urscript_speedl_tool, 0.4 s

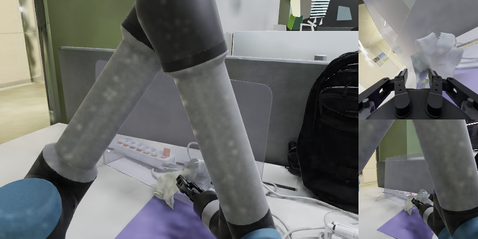R 24 458 812, -40 1 92, 71 64 30, 46. Camera 555, 0 31 95, 100 0 0

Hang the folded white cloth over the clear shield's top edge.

speedl(in_tool([-0.003, -0.001, 0.009, 0.00, 0.00, 0.00]), a=5)
rq_move(118)
